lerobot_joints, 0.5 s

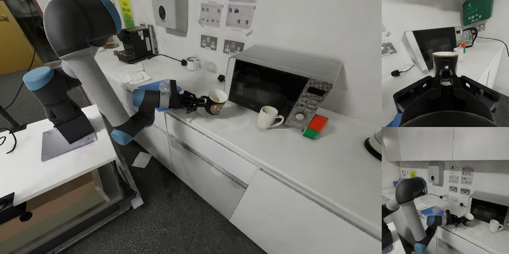R joints -255 -38 110 -237 -55 4, 445 -579 107, 77 -61 -21, -64 -74 -21, 16. Camera -41 -941 509, 55 48 -68, 66 -75 0
{"j1.pos": -254.8, "j2.pos": -38.3, "j3.pos": 110.2, "j4.pos": -237.1, "j5.pos": -54.6, "j6.pos": 3.5, "grip.pos": 19}

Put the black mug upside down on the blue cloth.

{"j1.pos": -257.2, "j2.pos": -70.4, "j3.pos": 133.2, "j4.pos": -185.1, "j5.pos": -35.8, "j6.pos": 30.8, "grip.pos": 0}
